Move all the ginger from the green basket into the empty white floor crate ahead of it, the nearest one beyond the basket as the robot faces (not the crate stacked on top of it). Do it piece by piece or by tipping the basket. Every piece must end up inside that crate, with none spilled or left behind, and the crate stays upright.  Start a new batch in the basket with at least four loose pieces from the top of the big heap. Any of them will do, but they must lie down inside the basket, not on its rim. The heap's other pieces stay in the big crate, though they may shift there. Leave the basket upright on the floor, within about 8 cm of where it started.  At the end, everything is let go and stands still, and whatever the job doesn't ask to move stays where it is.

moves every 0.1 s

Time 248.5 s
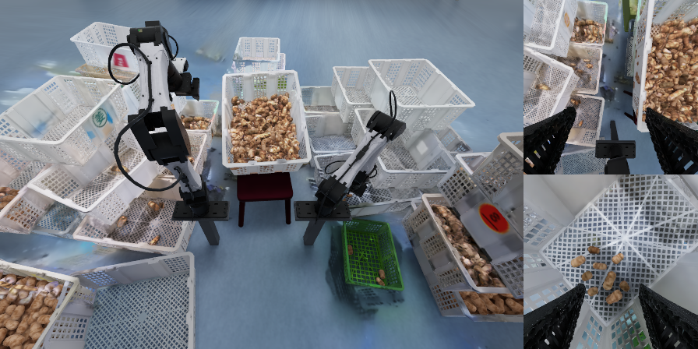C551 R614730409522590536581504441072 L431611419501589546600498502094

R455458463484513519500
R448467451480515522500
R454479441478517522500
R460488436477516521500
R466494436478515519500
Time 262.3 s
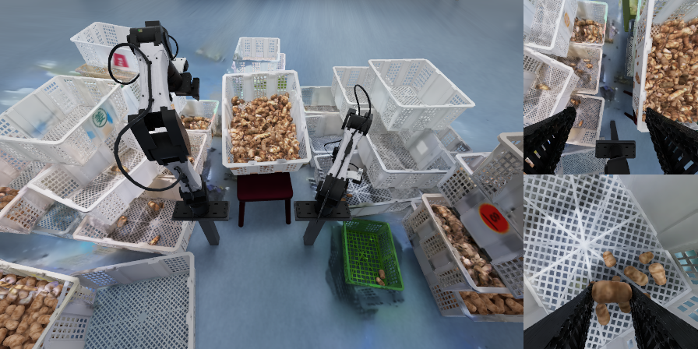C551 R614745419540589478458496409045 L431611419501589546600498502094

R516511502501505493500
R515509501501504493500
R515508502501504494500
R515507501501504494500
R515507501501504494500
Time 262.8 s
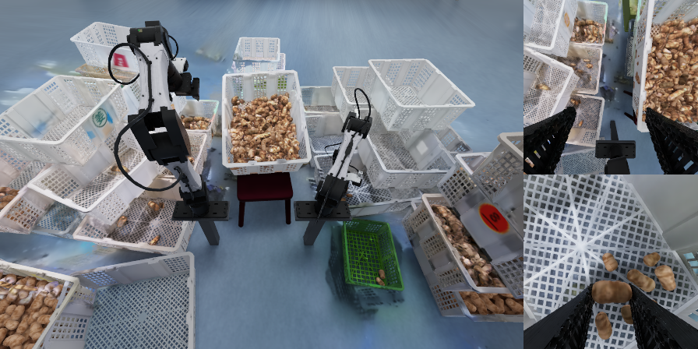C551 R616750419540589476456496410045 L431611419501589546600498502094

R513507500501504494500
R513507501501504494500
R512504501501503494500
R512502502501503494500
R512500502501503494500
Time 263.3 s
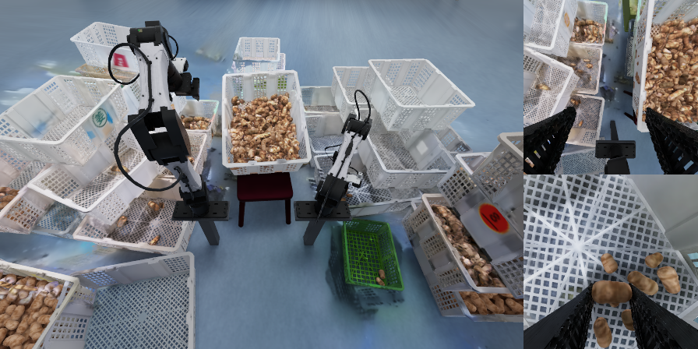C551 R616753418539589476456495410045 L431611419501589546600498502094

R512499502501503494500
R512499501501503494500
R511499500501503494500
R510500500501503495500
R507500501501502496500
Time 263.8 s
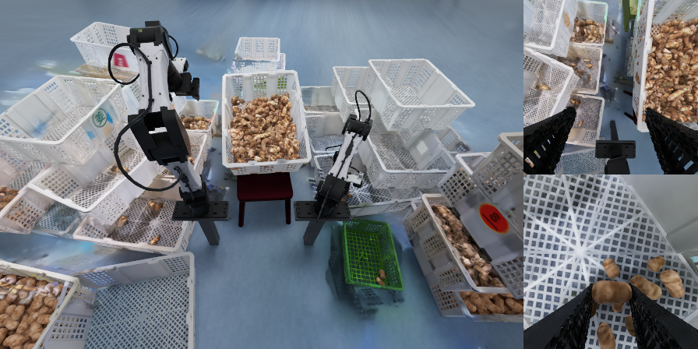C551 R618753418542587475454497411045 L431611419501589546600498502094

R504500502
R502499502
hold
hold
hold
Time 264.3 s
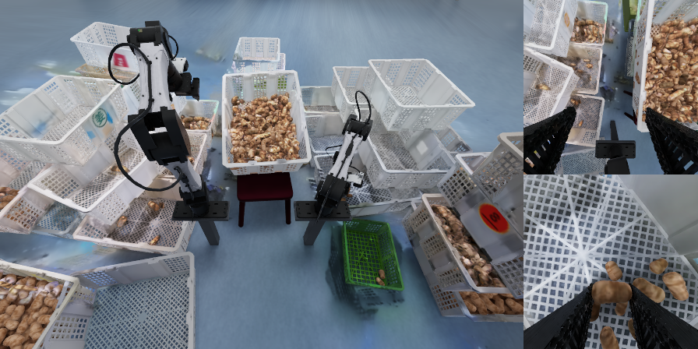C551 R620753419544587475453499412045 L431611419501589546600498502094

R497491502500500500514
R495481503500500500511
R489460499500501500506
R483440494
R480426487501503499500
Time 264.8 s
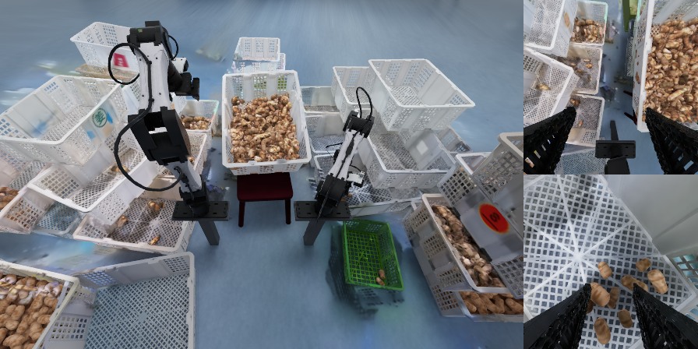C551 R617744416543586474451499413056 L431611419501589546600498502094

R478424482501504498500
R476435465500505499500
R475446450498506501500
R478459446497507502500
R483467451498507502500
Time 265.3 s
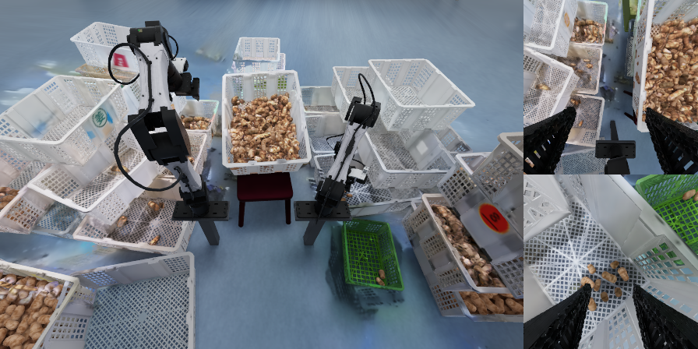C551 R610723403544586473445502416056 L431611419501589546600498502094

R487472455499507502500
R491480467499505502500
R493483468499505502500
R493485466500505503500
R492483455500506503500
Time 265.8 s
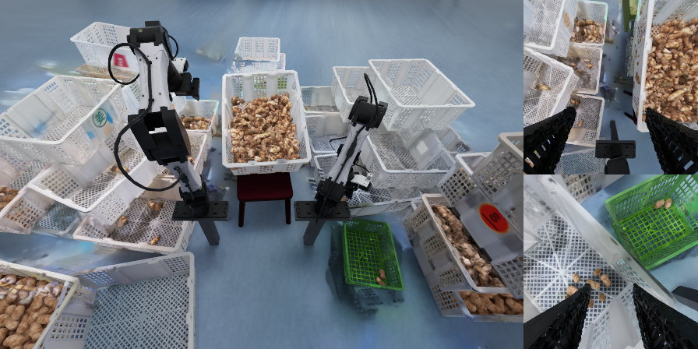C551 R608718390540586468439499421056 L431611419501589546600498502094

R494486469501504503500
R498490474503504503500
R500493472504504505500
R499494461503505507500
R498495473503502506500
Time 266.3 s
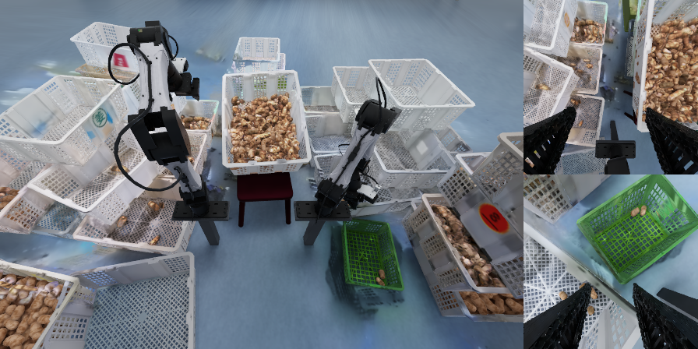C551 R608714373534586462429497430056 L431611419501589546600498502094

R501498478505500507500
R504501476507501507500
R507501467508503508500
R504500479507501506500
R507502483507497505500
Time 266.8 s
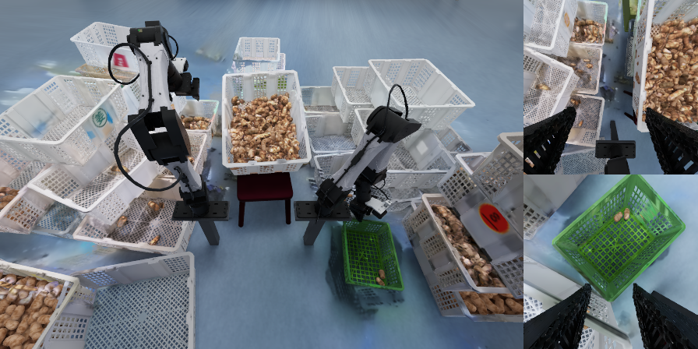C551 R610715358523589461421493439056 L431611419501589546600498502094

R510504482508497504500
R513506472509499504500
R508504481507498504500
R507507483507495503500
R508510481507494502500
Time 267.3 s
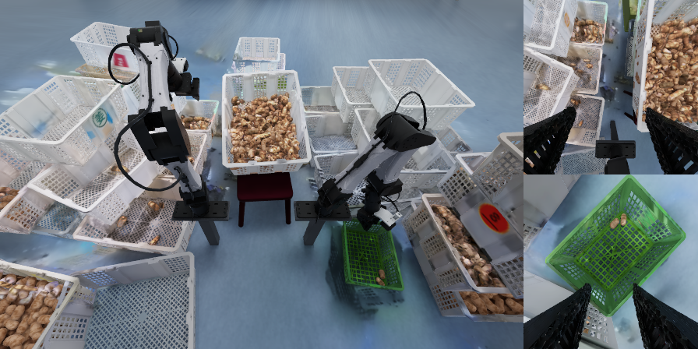C551 R615716348518591464418494443056 L431611419501589546600498502094

R512513472508497501500
R509509481506496501500
R512510485506494498500
R517511483505494496500
R520514474505496494500
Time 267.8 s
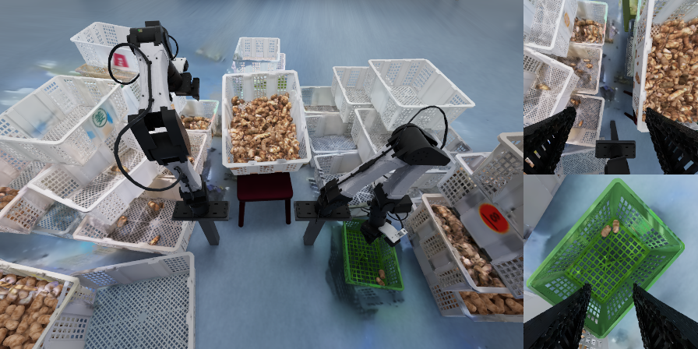C551 R616722334514593466415494448056 L431611419501589546600498502094

R518509481504496494500
R521510483503495491500
R522514482501494489500
R522520475501496488500
R520513481501496490500
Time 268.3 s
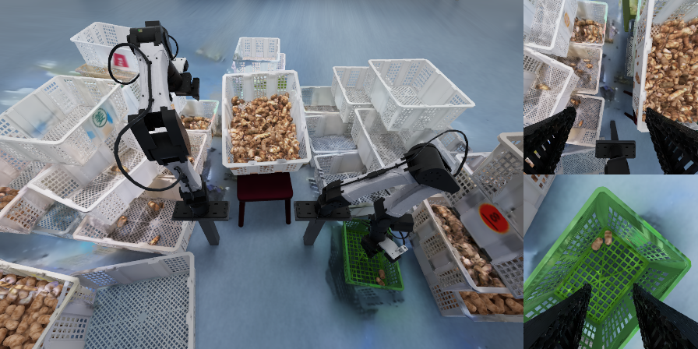C551 R617729324516593466413497451056 L431611419501589546600498502094

R524514485499495486500
R525519487496495483500
R521528485495496482500
R520517488496497484500
R527509488496496484500
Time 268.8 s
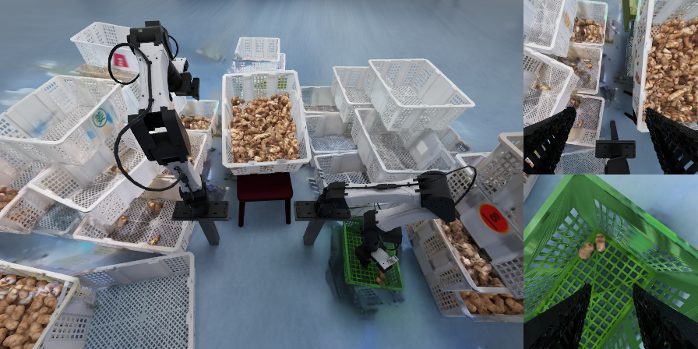C551 R616742317523590462412502453056 L431611419501589546600498502094

R532505490496496484500
R526509492497496487500
R516510495498496491500
R514505497499496492500
R515503498499496493500
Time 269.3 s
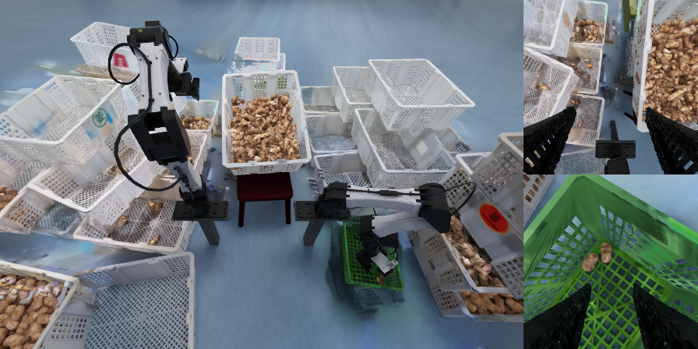C551 R620748314530586458412508453056 L431611419501589546600498502094

R515501498500495494500
R513502499500495495500
R511503500500495495500
R510504502501495496500
R510503502501495496500
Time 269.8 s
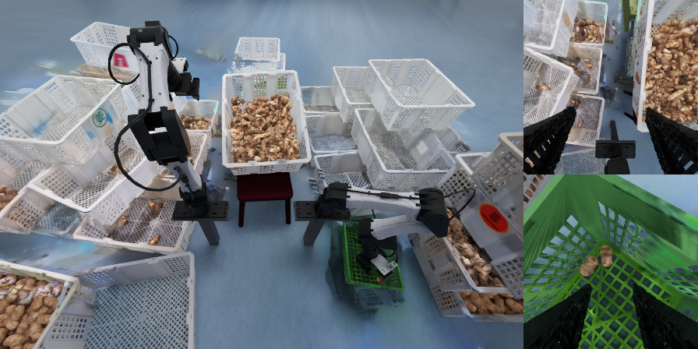C551 R621751313531585457412509453056 L431611419501589546600498502094

R511499502501496496500
R511497502501495496500
R509496503501495496500
R509496504501495496500
R508496504501496496500
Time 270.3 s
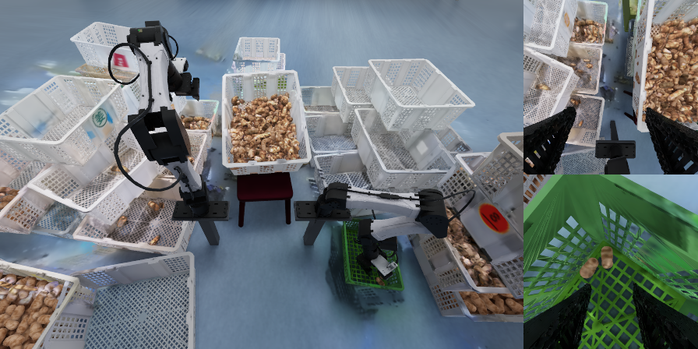C551 R622751312532584457412510453056 L431611419501589546600498502094

R509496504501496496500
R508497503501496497500
R507498503501497498500
R504499502
R502499501
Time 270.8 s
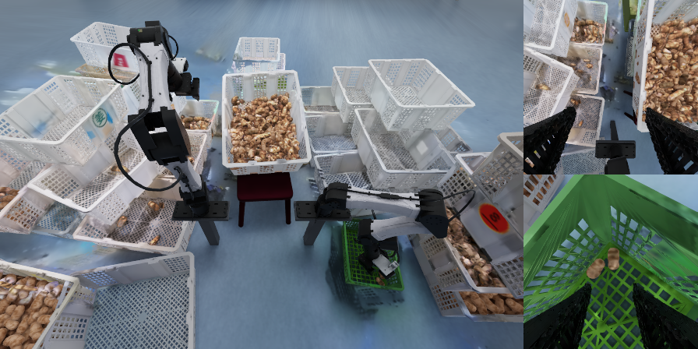C551 R624751313536584459414512450056 L431611419501589546600498502094

hold
hold
hold
R501501499500500500471
R502503497500499500471
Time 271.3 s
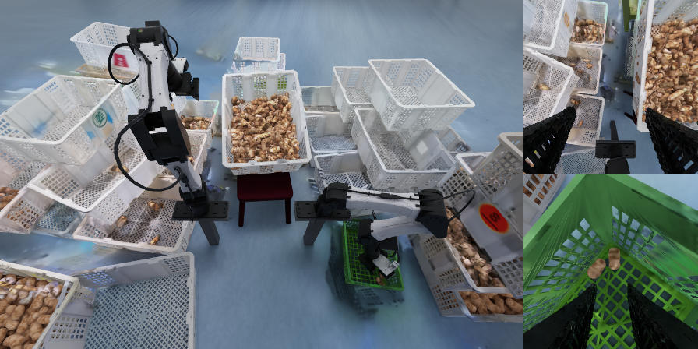C551 R624751313536584459414513450035 L431611419501589546600498502094

R504509497499499500485
R504514497
R503517498
R500515498
R499513499
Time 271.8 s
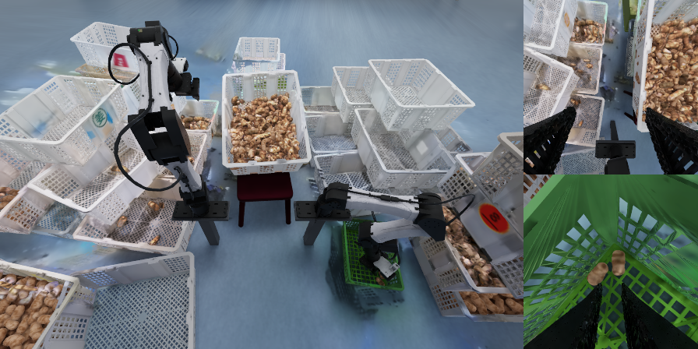C551 R627755312538583459415513449028 L431611419501589546600498502094

R497510499
R493509501
R490508503501501503500
R488508503502501503500
R490506503501501502500
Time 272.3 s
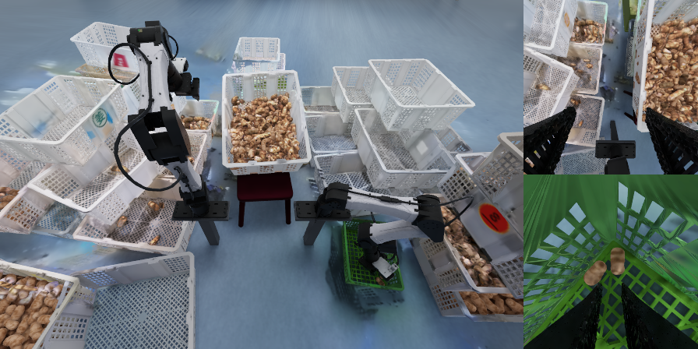C551 R627757312537583459415513449028 L431611419501589546600498502094

R492505502
R494505501
R495504501
R496503500
R496503500
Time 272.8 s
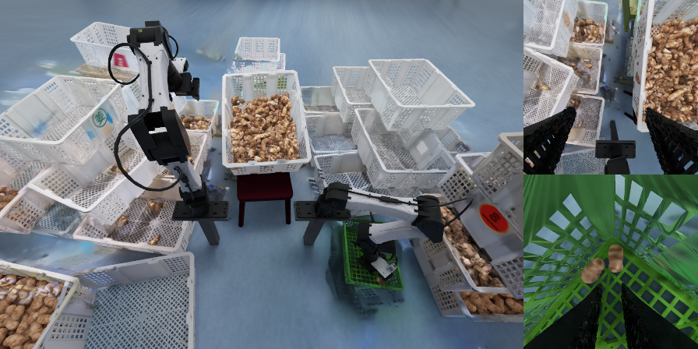C551 R626758313537584460415512449028 L431611419501589546600498502094

R497502500
R498502500
hold
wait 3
R504500492
R508501486499500500500
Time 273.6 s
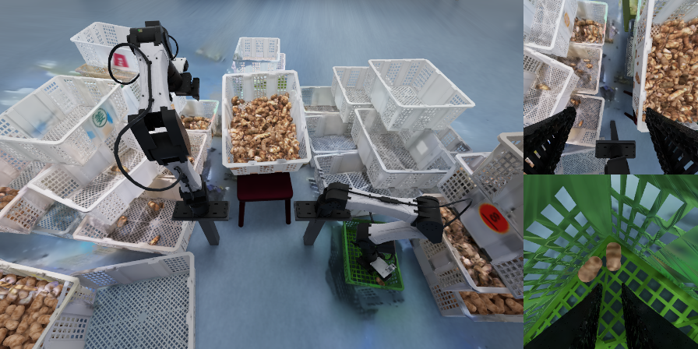C551 R625758312536584459415512450028 L431611419501589546600498502094

R510502483498500500500
R507503489
R502504494500497503500
R499505496500497504500
R499505495500497504500
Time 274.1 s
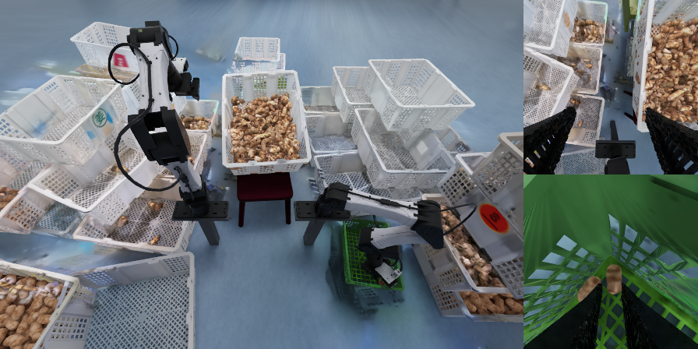C551 R629758306539581456414514451028 L431611419501589546600498502094

R499505495500497504500
R499505495500497504500
R498505497501497504500
R496505501501498505500
R493505504502499505500
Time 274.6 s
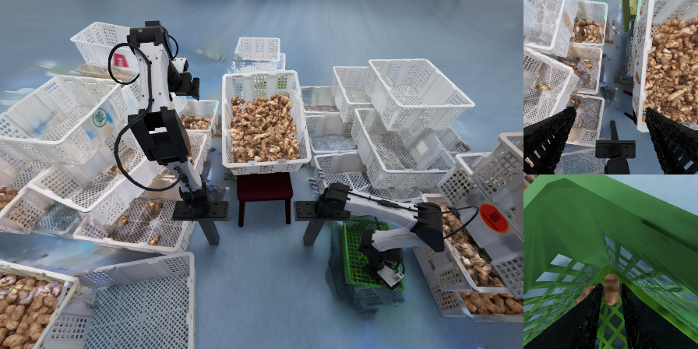C551 R630758303539580454414514451027 L431611419501589546600498502094

R493505505502499505500
R494505504502499504500
R494504504501499504500
R494504504501499504500
R494504504501499504500
R495504504501499504500
R496503503501499503500
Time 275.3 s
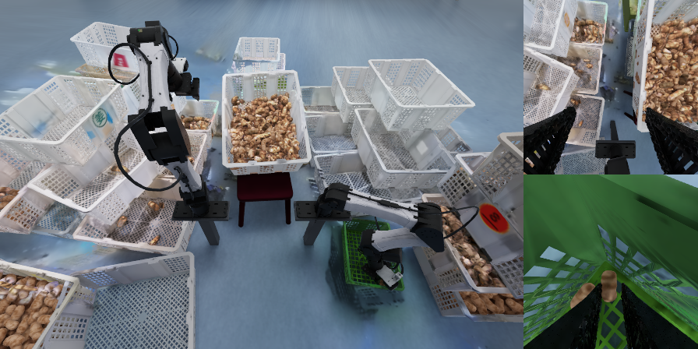C551 R629759304537582455414512451027 L431611419501589546600498502094

R497501501
R498500500
R500500500
R502499500
R502499500
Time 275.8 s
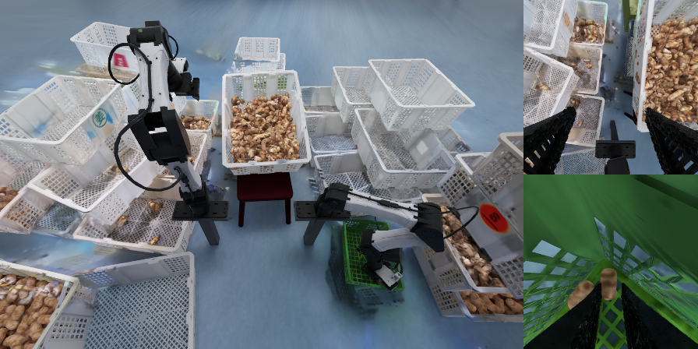C551 R628759304536582456414511451027 L431611419501589546600498502094

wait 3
R501499500500500500495
R501499500500500500495
R501499499500500499492
R502499499500500499492
R502498499500500499492
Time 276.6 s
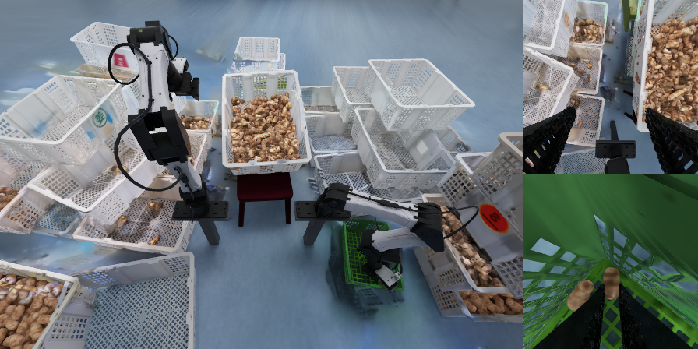C551 R628759304535583456414511451019 L431611419501589546600498502094

R502499500500500499492
R502499499500500499495
R502499499500500499495
R502499500500500499506
R502499500
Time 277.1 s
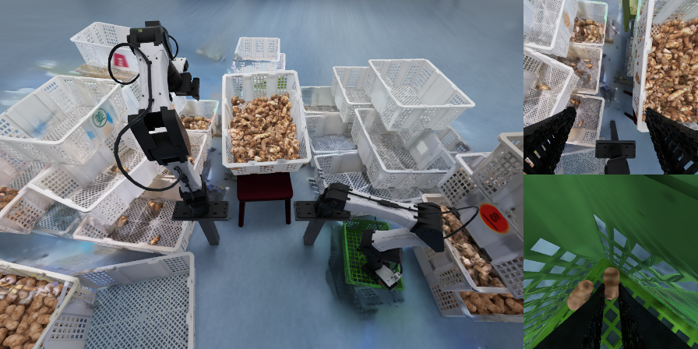C551 R628759304535583456414511451019 L431611419501589546600498502094

R502499500
R501499499
hold
R502499500
R502499500
R502499500
hold
R502499500
R502499500
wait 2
R501488502
R501477504500499500500
R501457512501497502500
R503441518502495504500
R502439532504490508500
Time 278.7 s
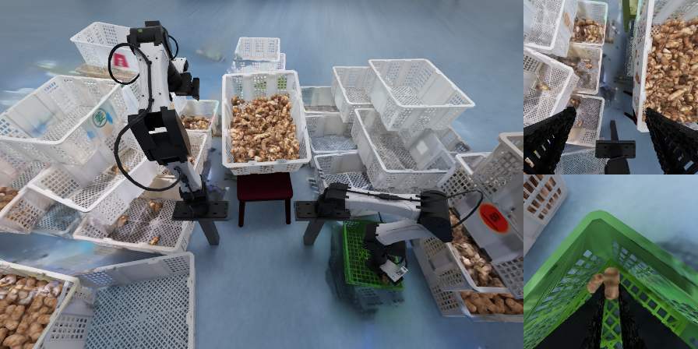C551 R630745307537583458416511447019 L431611419501589546600498502094

R497445542507487513500
R485460551510485519500
R474471556511484523500
R466482554511485525500
R462488551510486524500
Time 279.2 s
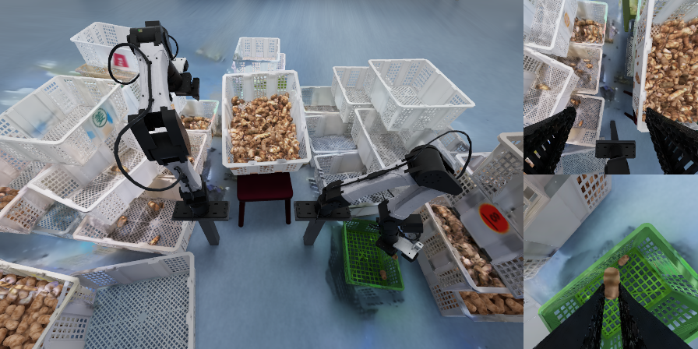C551 R633725325536589473427508432019 L431611419501589546600498502094

R461490546509487523500
R459491544508488521500
R460489543507488519500
R460489543507488518500
R465493530505492516500
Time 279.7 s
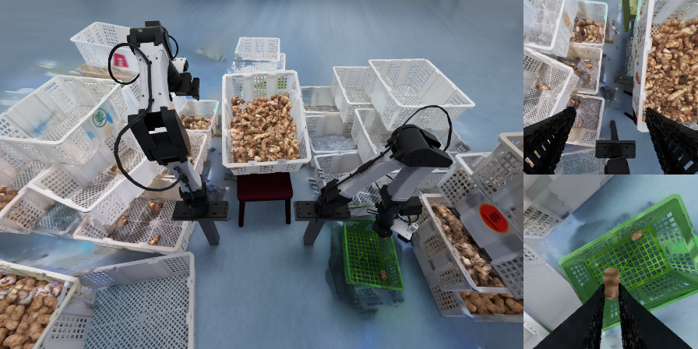C551 R627719340527595485439505421019 L431611419501589546600498502094

R464494529505493515500
R461494530505493515500
R459491538505491515500
R465493528504494512500
R463494527504495512500
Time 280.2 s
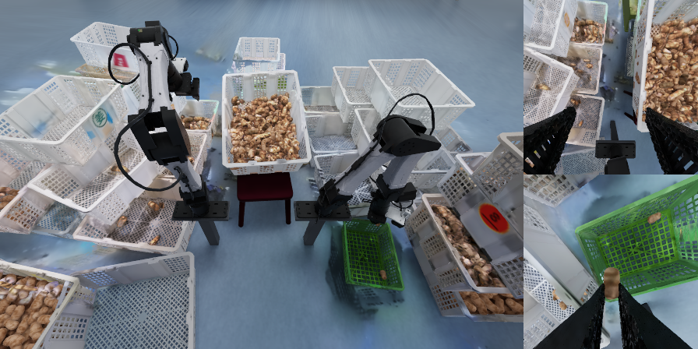C551 R621714354521598495451506413019 L431611419501589546600498502094

R459495527503495513500
R456493533503492514500
R464494525502495512500
R463496522502496512500
R459497523502495513500
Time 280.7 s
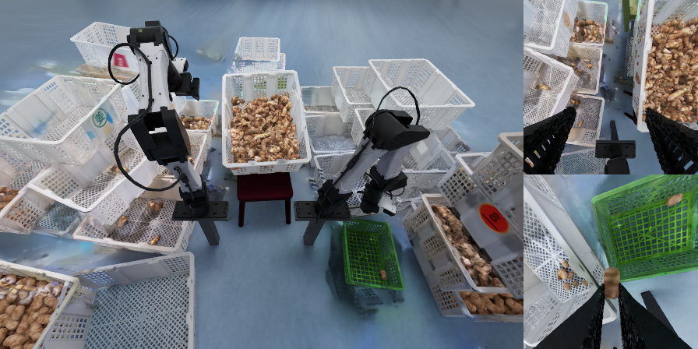C551 R613711366515599502461508408019 L431611419501589546600498502094

R455496530502492514500
R462496521501495512500
R465498521500495512500
R467499524499494512500
R466498533499491513500
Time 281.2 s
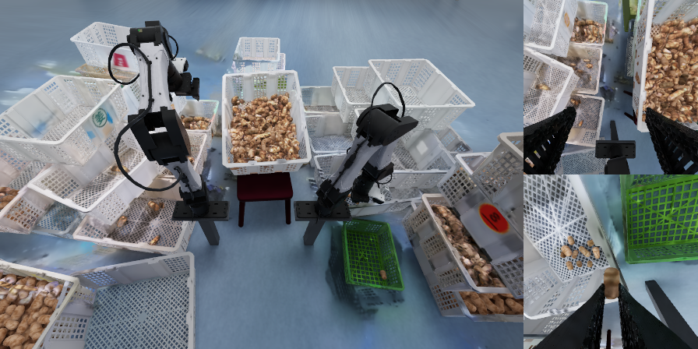C551 R603710379506600508474509404019 L431611419501589546600498502094

R474498524499495511500
R480501523498496510500
R480506524496495511500
R479508532496492512500
R482506523496494510500
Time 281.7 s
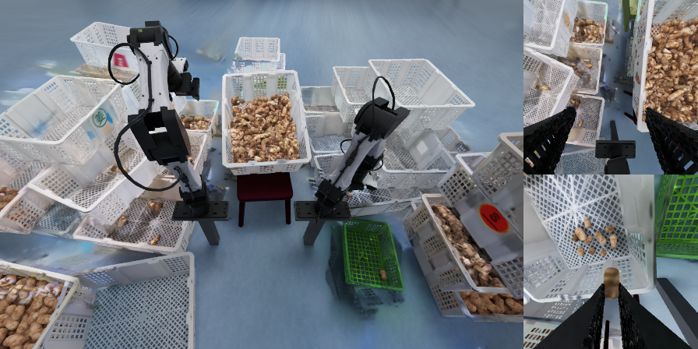C551 R600710395501599512487512402019 L431611419501589546600498502094

R484508521495496509500
R484512521494496510500
R484516529493493510500
R486512519494495509500
R486514517493496508500
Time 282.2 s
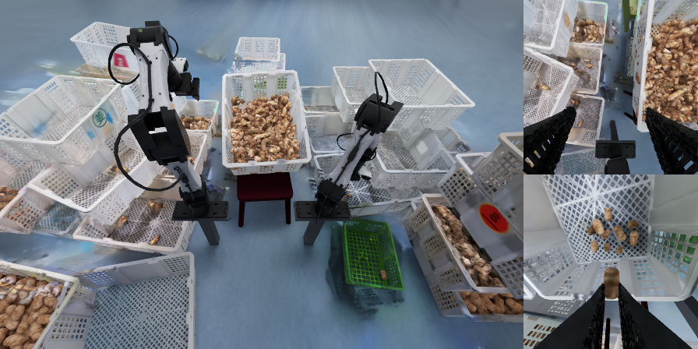C551 R600714409496599512496512401019 L431611419501589546600498502094

R485518517492496508500
R485524524492494508500
R485519515493496507500
R485521512492497507500
R485524512492497507500
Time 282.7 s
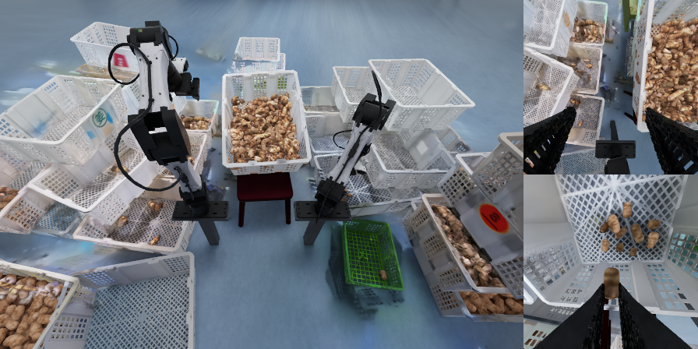C551 R599719420494599511503512401019 L431611419501589546600498502094

R485531519491495507500
R484525510491496507500
R482528506491497507500
R481532503490497507500
R481539505489497507500
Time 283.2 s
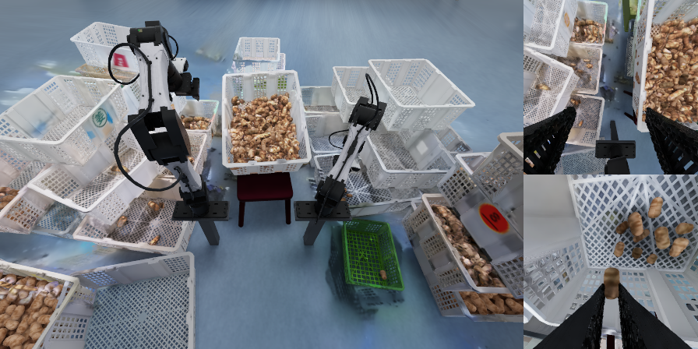C551 R598730432491599510510511401019 L431611419501589546600498502094

R480533499490497507500
R481529493489498507500
R484526488489499506500
R485528489490500506500
R483526486489500506500
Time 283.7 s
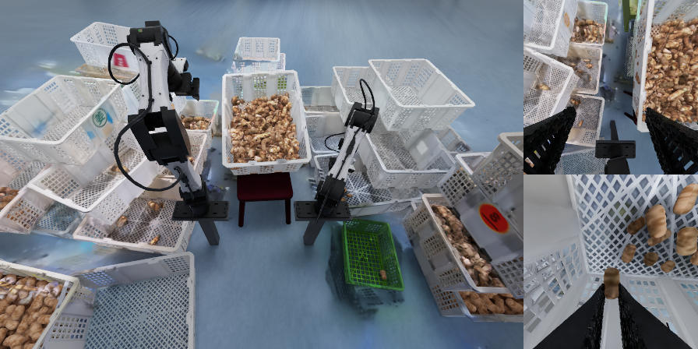C551 R596740436488599506513508401019 L431611419501589546600498502094

R483522484490500506500
R485519485490500506500
R486517484490500505500
R486517483490500505500
R485517481490500505500
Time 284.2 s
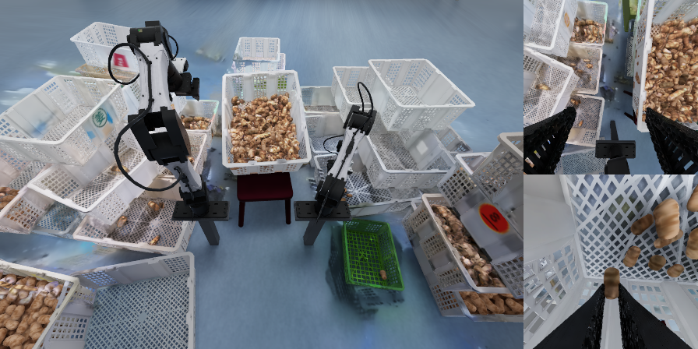C551 R595744437487599505514507401019 L431611419501589546600498502094

R485517480490500505500
R486516481490500505500
R486513482491500505500
R487510483491500505500
R487509483491501505500
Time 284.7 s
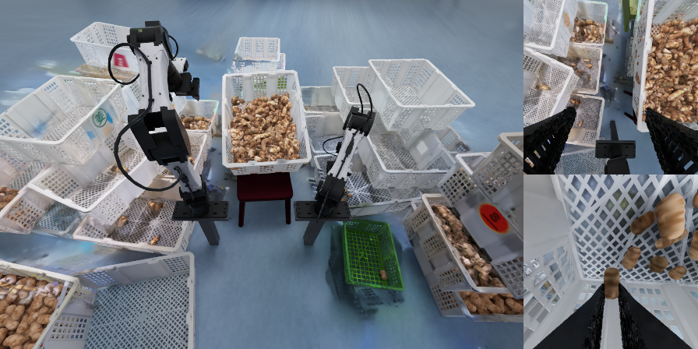C551 R595747436487599504514506401019 L431611419501589546600498502094

R486508483491500505500
R486509481491500505500
R485509480490501505500
R486508481491501505500
R490504486493501504500
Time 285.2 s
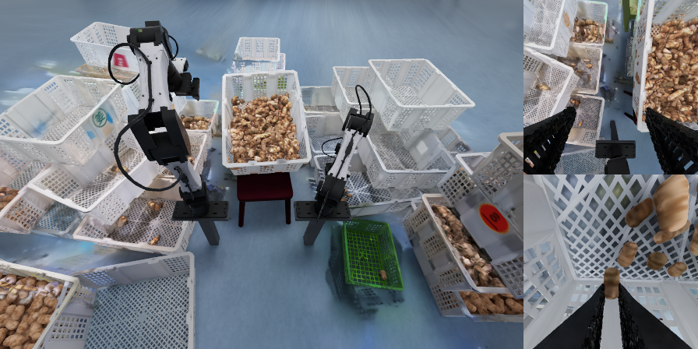C551 R592749433484599499514501401019 L431611419501589546600498502094

R495500491496501502500
R498498496
R500499499
hold
hold
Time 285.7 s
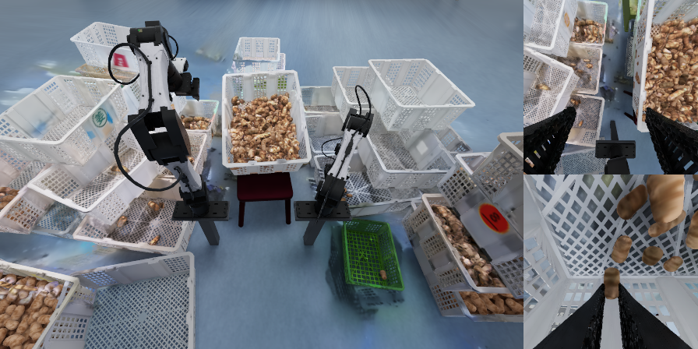C551 R591749432483598496513498401019 L431611419501589546600498502094

hold
hold
R502489501500499500540
R504480501500499500540
R507459493501500499524
R512439488502500498500
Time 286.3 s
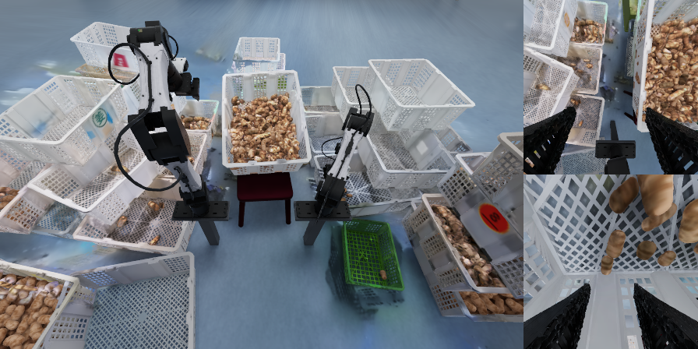C551 R590745429481598493513496401059 L431611419501589546600498502094

R516429477503500496500
R521432469504500494500
R518450459503500495500
R513465454501499495500
R512473456500498494500
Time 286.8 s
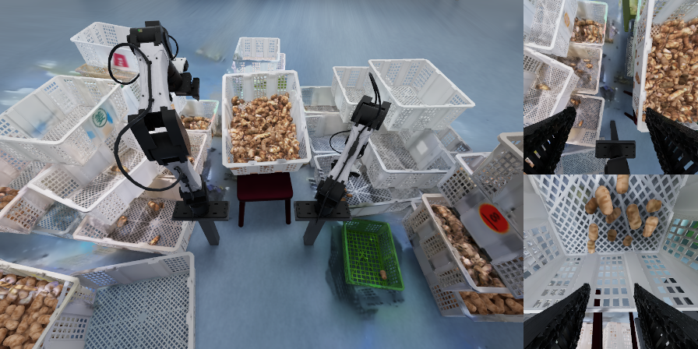C551 R593724415482598496509498400059 L431611419501589546600498502094

R512481473501497494500
R515482476503497492500
R516482473504497491500
R515481461503498491500
R518485476504498491500
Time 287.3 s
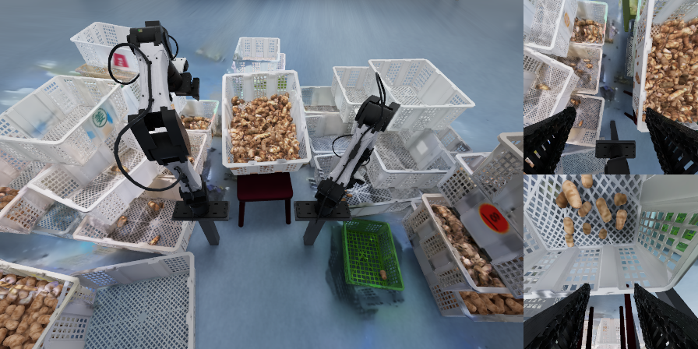C551 R592718400482598495507496400059 L431611419501589546600498502094

R520488478505497489500
R519491474505497489500
R516490463504497489500
R519491475504498489500
R522492477504497487500
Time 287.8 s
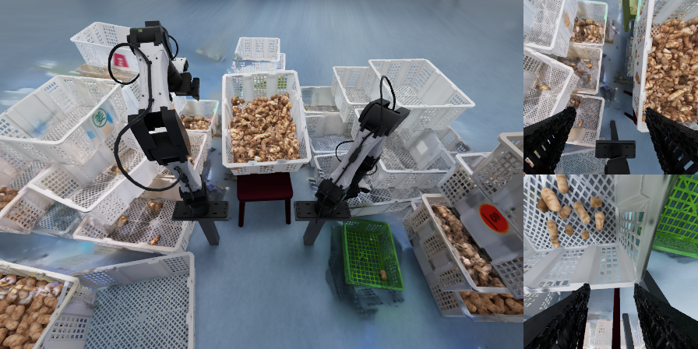C551 R592716388485599496505497400059 L431611419501589546600498502094

R524494474504497487500
R523494463503497487500
R523495472503497488500
R525496474502496487500
R529498472502496486500
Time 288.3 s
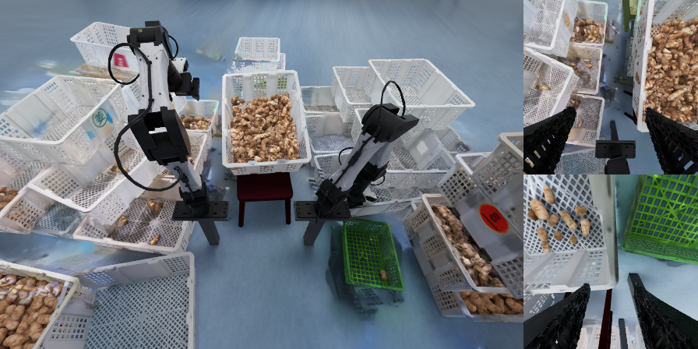C551 R595715377490599498503498400059 L431611419501589546600498502094

R531498463501497485500
R528497471501497486500
R530498473500495486500
R534499471499495485500
R537500462499497485500
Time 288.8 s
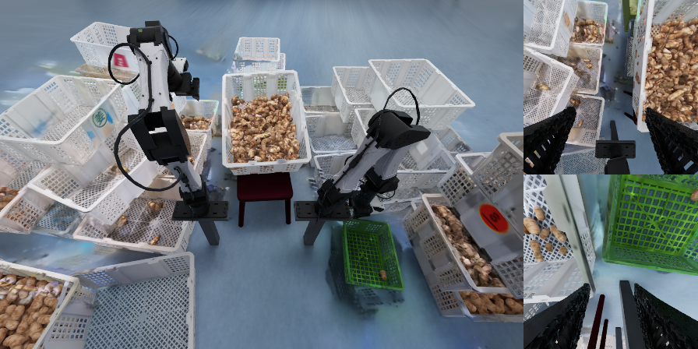C551 R600715365496600500501500400059 L431611419501589546600498502094

R530500469498497487500
R529502469497496487500
R529504467496495488500
R531507460496497488500
R526505468496497489500
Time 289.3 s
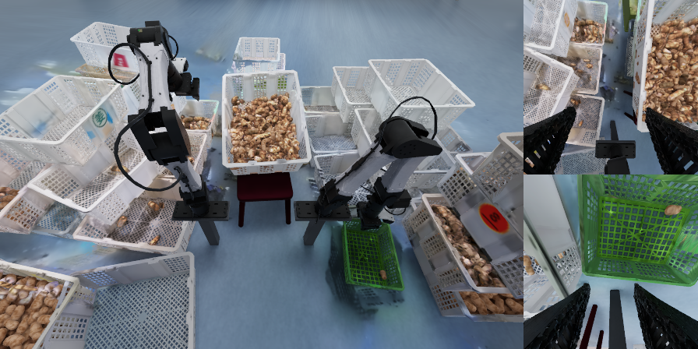C551 R607717351503600500496500400059 L431611419501589546600498502094

R531505469496496488500
R537506466496497486500
R541509458496499485500
R536505467496498486500
R537506468496497485500
